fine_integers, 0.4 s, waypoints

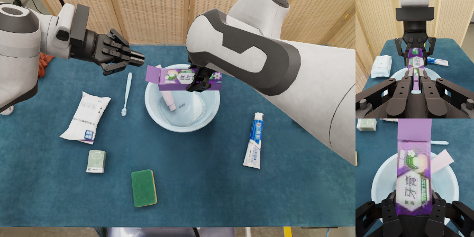R 585 -62 204, -1 42 -91, 100 2 0, 50. L 585 84 300, 0 -91 -41, -100 0 -1, 8. Camera 215 -31 826, 37 1 -93, 2 -100 0
58549,-6223,20444,-19548,-20011,-4276,4967,58509,8439,30029,15143,-15188,9817,833

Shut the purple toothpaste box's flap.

58568,-6311,20405,-19553,-19995,-4267,2014,58382,6112,25844,15428,-15039,9826,844
